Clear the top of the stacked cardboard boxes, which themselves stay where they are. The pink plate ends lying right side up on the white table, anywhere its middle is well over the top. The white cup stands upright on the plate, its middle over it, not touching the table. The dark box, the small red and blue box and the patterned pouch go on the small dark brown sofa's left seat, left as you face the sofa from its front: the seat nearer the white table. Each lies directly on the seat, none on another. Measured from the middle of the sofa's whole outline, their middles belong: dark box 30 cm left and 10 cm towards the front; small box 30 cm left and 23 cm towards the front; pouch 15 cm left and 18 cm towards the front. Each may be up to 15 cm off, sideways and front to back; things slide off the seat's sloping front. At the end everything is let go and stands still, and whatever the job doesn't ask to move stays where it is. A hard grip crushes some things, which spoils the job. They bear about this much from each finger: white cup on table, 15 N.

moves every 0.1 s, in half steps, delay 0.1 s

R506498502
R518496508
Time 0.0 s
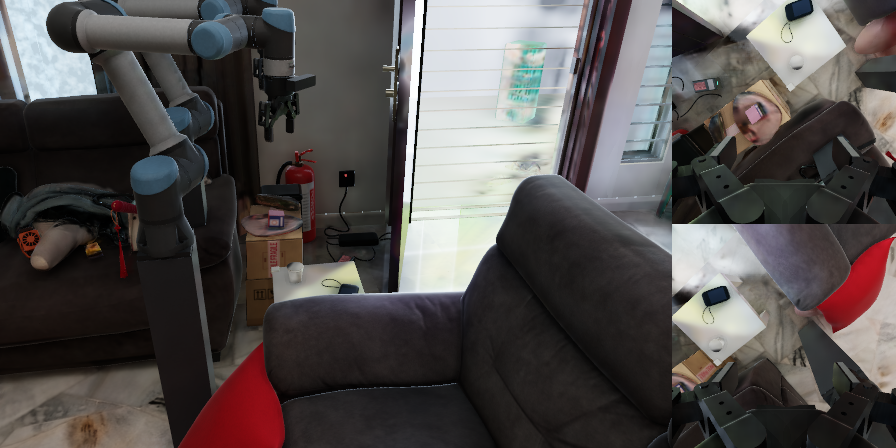C527 R468603579496600500450498414085 L449599699502600499449500414085

R538492519501500498500
R562490531
R582490546501498496500
R602494562503498497500
R616500584504496495500
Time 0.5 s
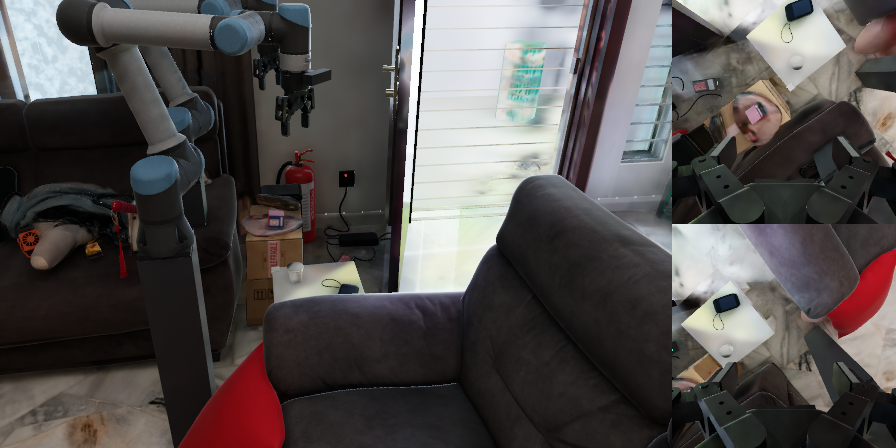C527 R480601585498600500450499413085 L449599699502600499449500414085

R629508607506498496500
R638518633506496496500
R641534661506498496500
R636552691508496496500
R624572721508496496500
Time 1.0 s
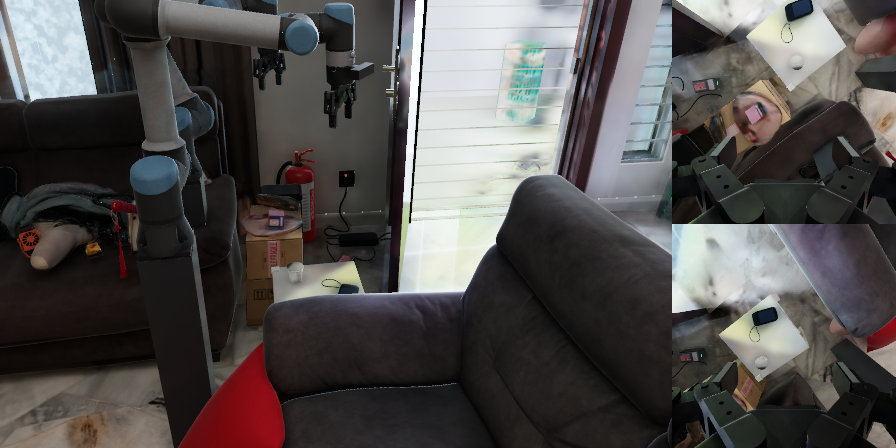C527 R511604614502600504453505412085 L449599699502600499449500414085

R604592748509496497500
R580614772509496499500
R541582679506498500500
R518596689508496501500
R499620725508496501500
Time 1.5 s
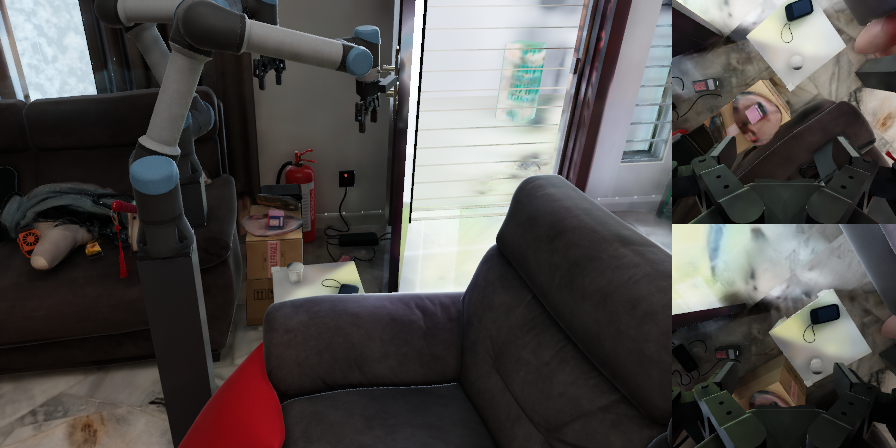C527 R530624664504599511455512411085 L449599699502600499449500414085

R495606696508496502500
R470616694506498502500
R442640719510496503500
R445624695508496502500
R422630681507496504500
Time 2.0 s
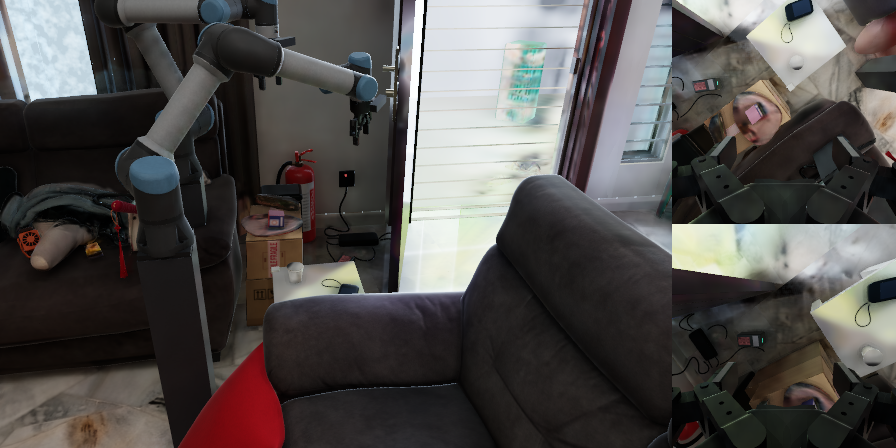C527 R525651714504598518458517411085 L449599699502600499449500414085

R393652694507496504500
R401636668505498504500
R386634650504498506500
R358650652506496506500
R375632632504496506500
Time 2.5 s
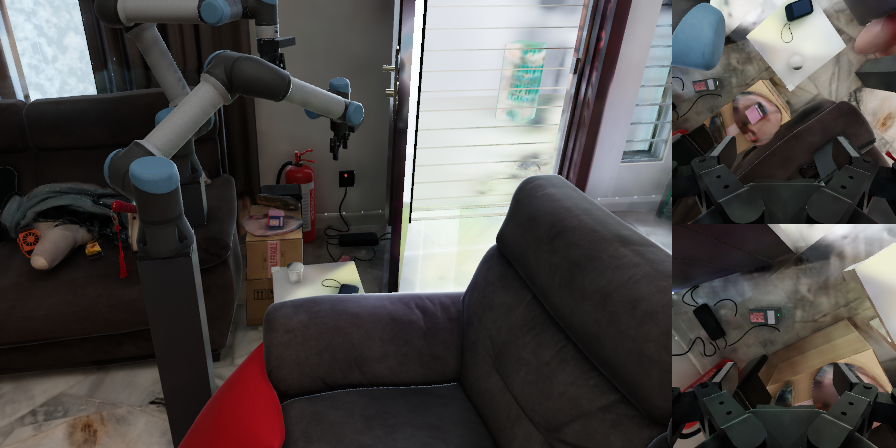C527 R504680751501597523460521411085 L449599699502600499449500414085

R371628607504496506500
R353636604504498508500
R302676625506496508500
R316656594504496508500
R337636567502496507500
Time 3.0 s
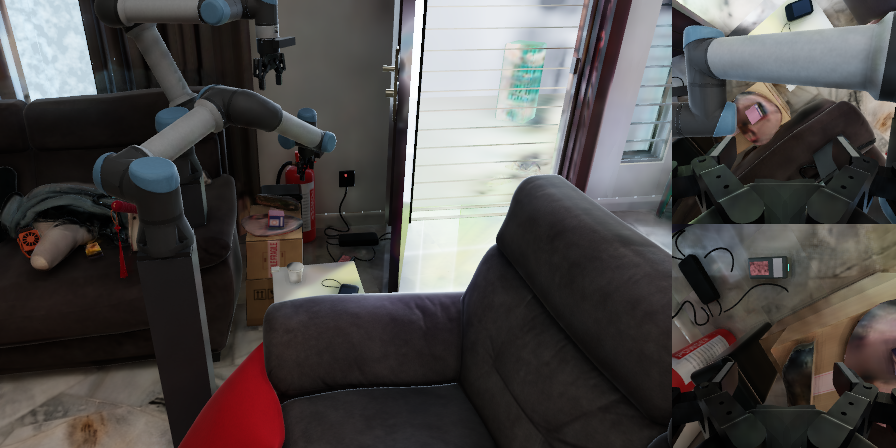C527 R469713779495596527461523411085 L449599699502600499449500414085

R365610547502498507500
R398582530
R436552515
R472528503
R492512498
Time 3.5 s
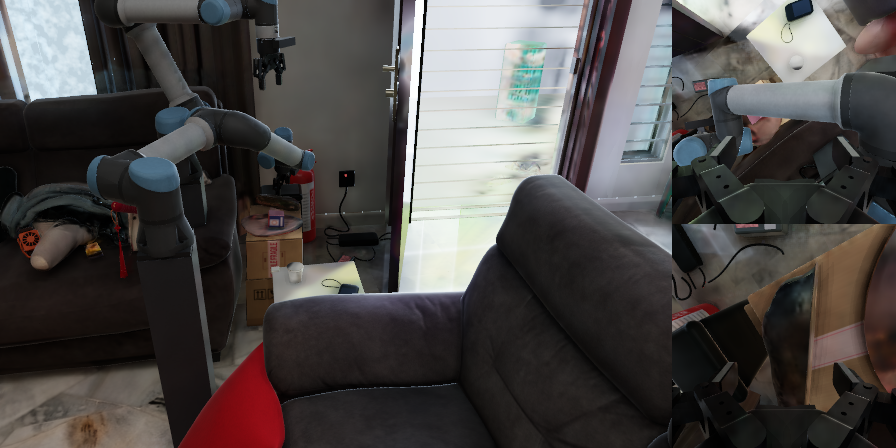C527 R444732789492595529462524411085 L449599699502600499449500414085

R497508497
R497508495
R497506497
R497506497
R499504497
R499504497
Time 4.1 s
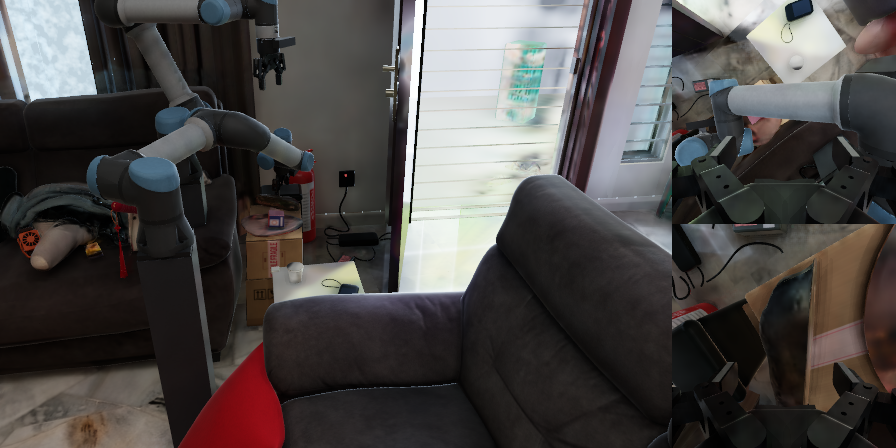C527 R444732789492596528462523411085 L449599699502600499449500414085

hold
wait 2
R497512501500496500500
R494524504500494500500
R494528506501494503500
R493528508501496503493
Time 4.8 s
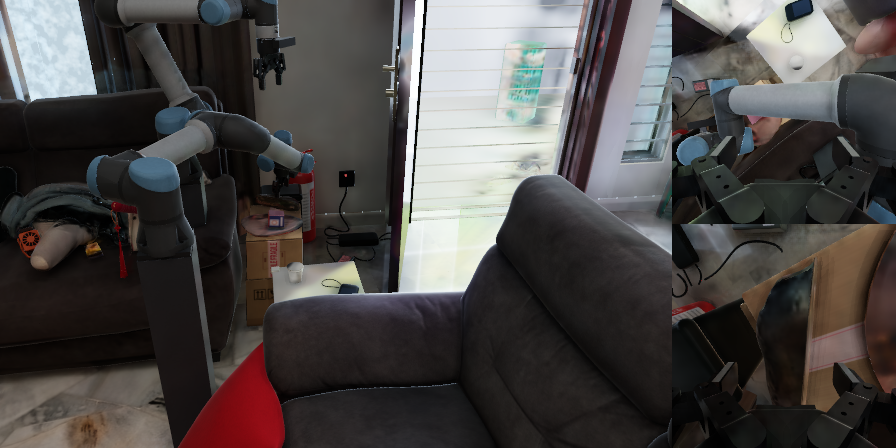C527 R443735789491596528464523410085 L449599699502600499449500414085

R495528509500498500493
R497532510500500500493
R497532510
R497530510
R497530510
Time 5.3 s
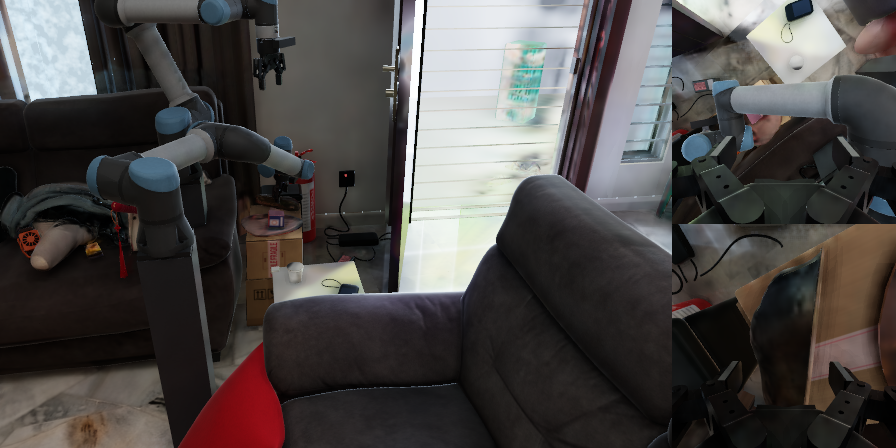C527 R442742791490595529464523410078 L449599699502600499449500414085

R497530510
R495526509
R496514505500500500460
R497504501500500500460
R500498500500500500460
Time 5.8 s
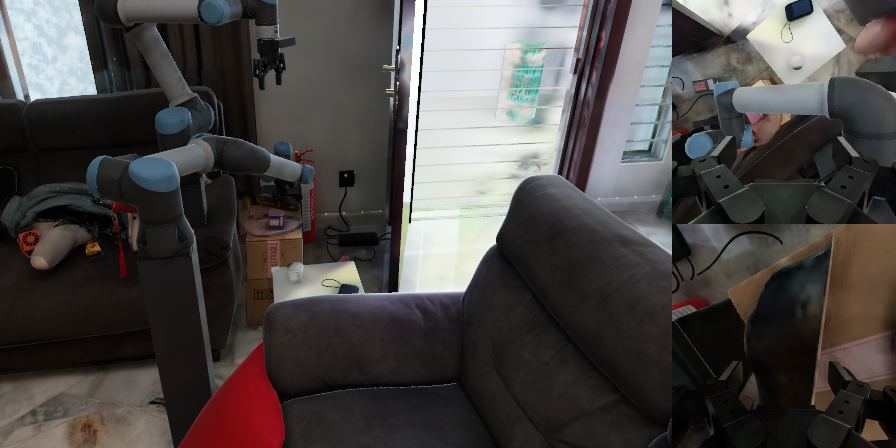C527 R442748792490595529464523410069 L449599699502600499449500414085

R499496502501500498460
R501496503501500498460
R501496503500500500460
R502496501500500500460
hold
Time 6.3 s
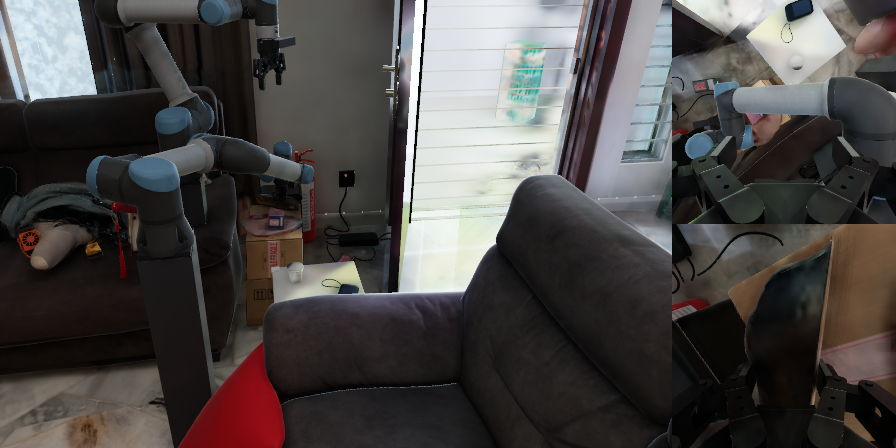C527 R442747792490595528464523410051 L449599699502600499449500414085

hold
R501496503
hold
R500470500
R501442498
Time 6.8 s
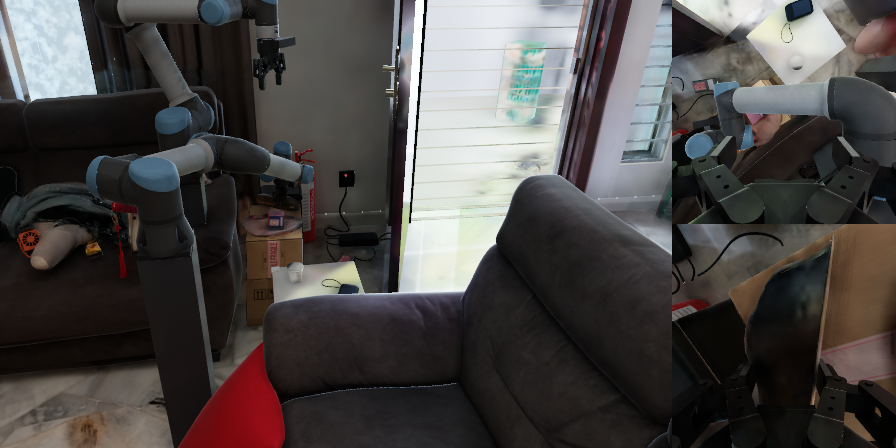C527 R442747792490595528464523410051 L449599699502600499449500414085

R507412471500506500490
R518402445500512500490
R527404412500520500490
R533412406502522501490
R534420395502524501490
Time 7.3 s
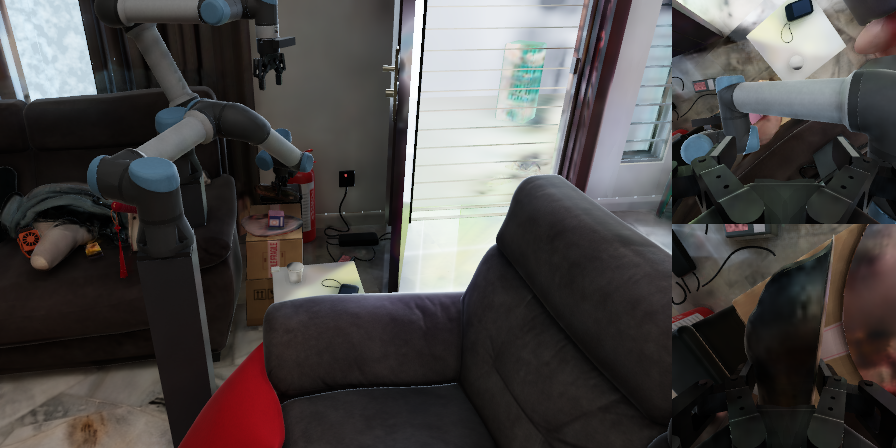C527 R444730780492596528457522413051 L449599699502600499449500414085

R533420397500524500490
R533420397500524500490
R533422397500524500490
R534422395502524501490
R532422395500524500490
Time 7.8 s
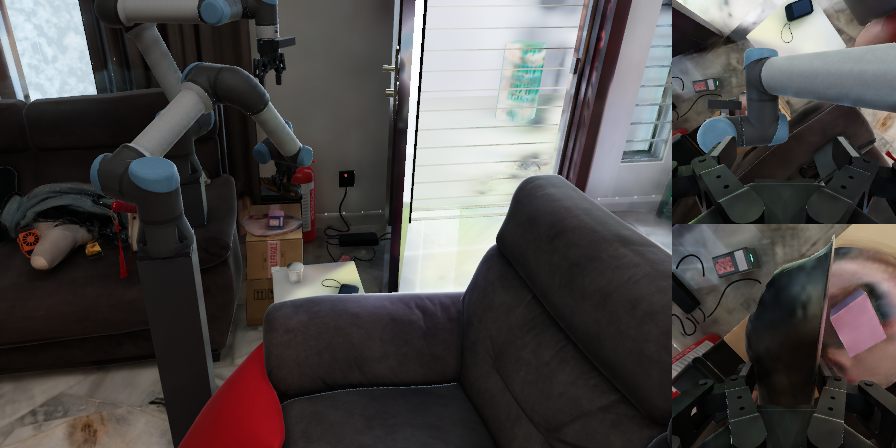C527 R451714756497596529441522422051 L449599699502600499449500414085

R532422395500524500490
R532424395500524500490
R533424393500524500490
R533424393500524500490
R533424393500524500490
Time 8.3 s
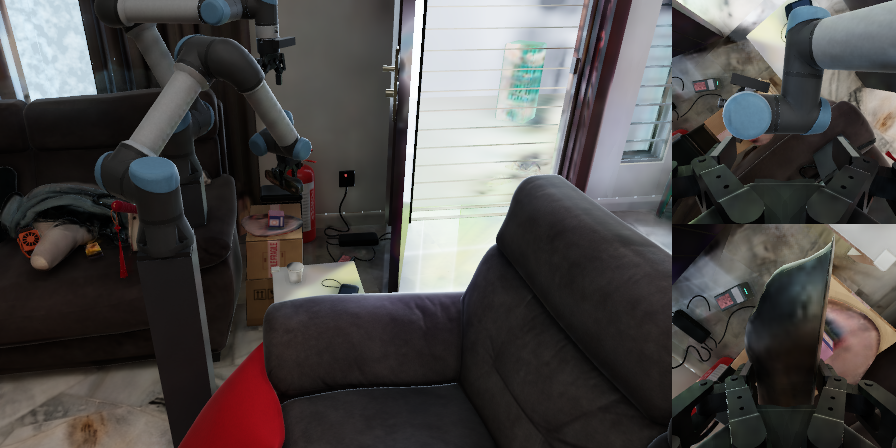C527 R458697731501596529428521434051 L449599699502600499449500414085

R532426395500524500490
R532426395500524500490
R533424393500524500490
R533424393500524500490
R531426392500524500490
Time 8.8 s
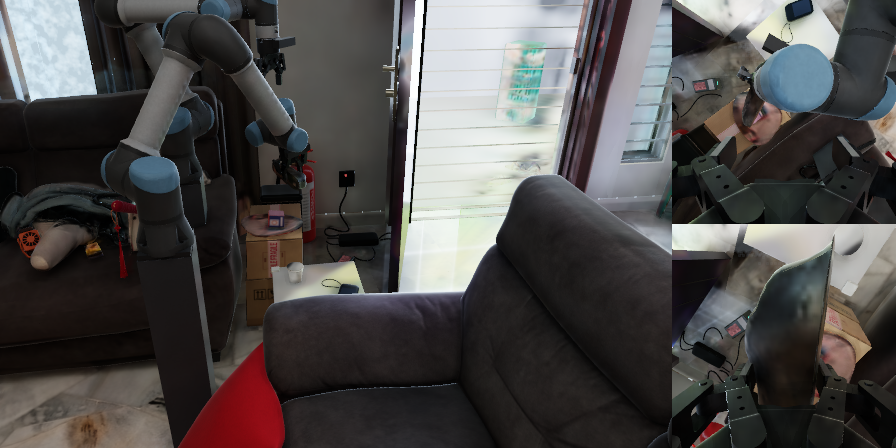C527 R464681707506596527416520449051 L449599699502600499449500414085

R531428392500526500490
R531428390500526500490
R531426390500524500490
R530428390500524500490
R529428392500524500490
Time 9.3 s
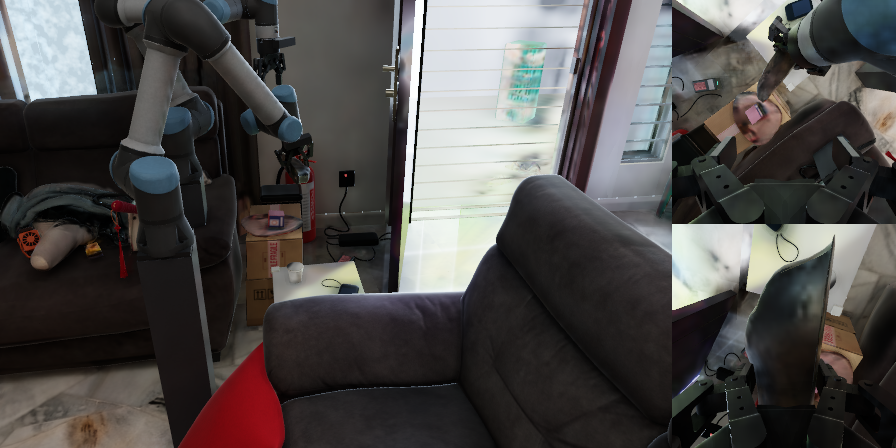C527 R471665682511596525408519466051 L449599699502600499449500414085

R529428392500524500490
R525440411500520500490
R520452426500516500490
R510476463500508500490
R504488482
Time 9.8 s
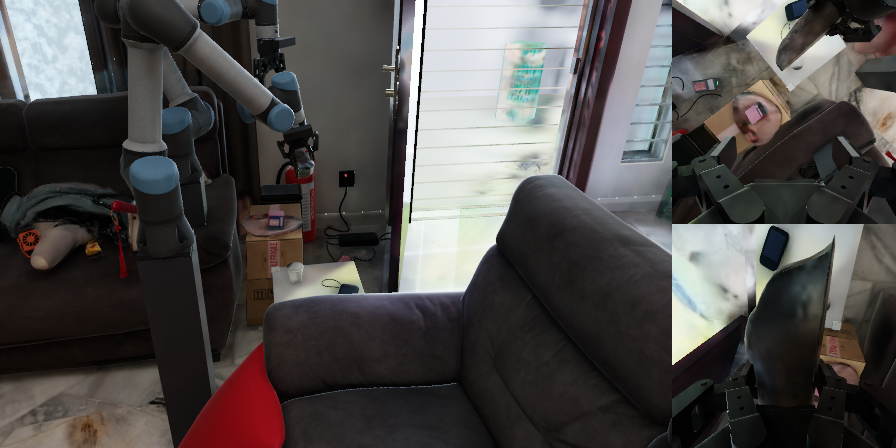C527 R477651662515596523404519481051 L449599699502600499449500414085

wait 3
R510502495500502500490
R541506484500508500490
R590512464500518500490
R641520436499528502490
R681532403499538502490
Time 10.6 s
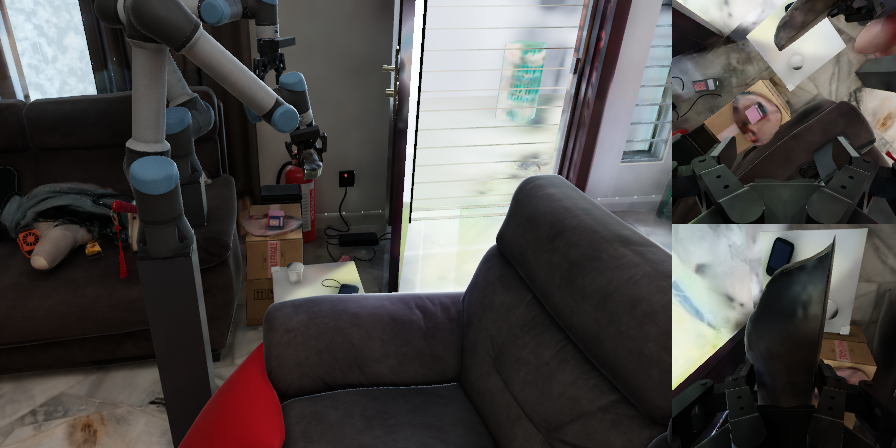C527 R487652657516596522403519488051 L449599699502600499449500414085

R710544366499546502490
R728556324499552502490
R737568276499556502490
R650548343500536500490
R641558312500540500490
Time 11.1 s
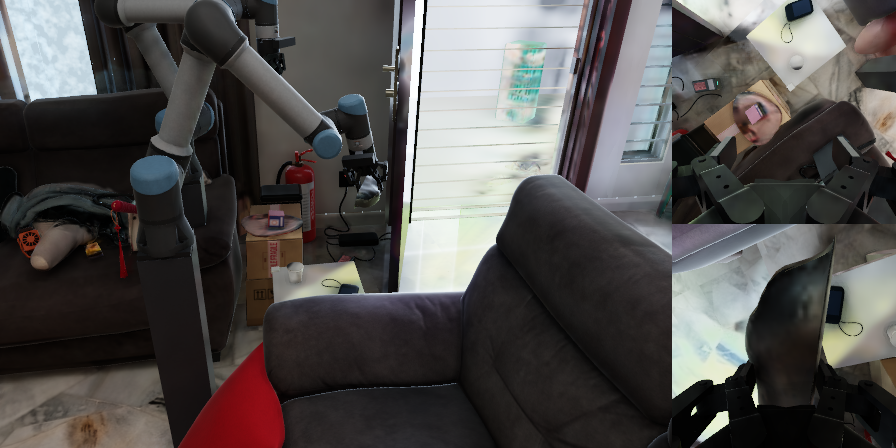C527 R535663620522597515405518524051 L449599699502600499449500414085

R646576257501548503490
R627568283501542503490
R601576261501542503490
R586592208500550500490
R571580241500544500490
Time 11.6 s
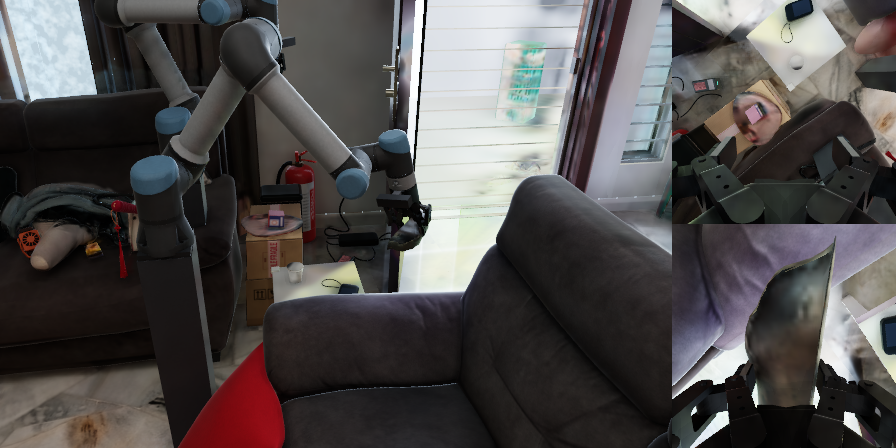C527 R562678572524597508417516553051 L449599699502600499449500414085

R537586239499542502490
R511600201501548503490
R506590235501542503490
R474590250502540501490
R446600232502542501490
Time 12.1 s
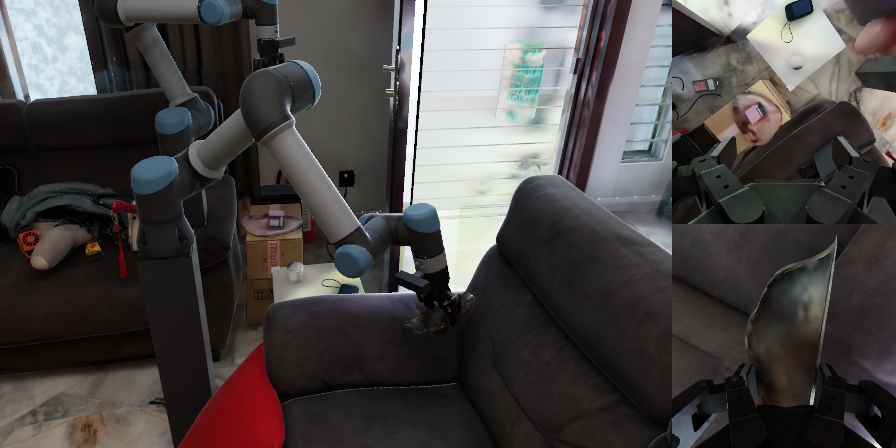C527 R569698509524597499441515579051 L449599699502600499449500414085

R450588265502538501490
R433584293502534501490
R414588293500536500490
R421578321500530500490
R422566357499526502490
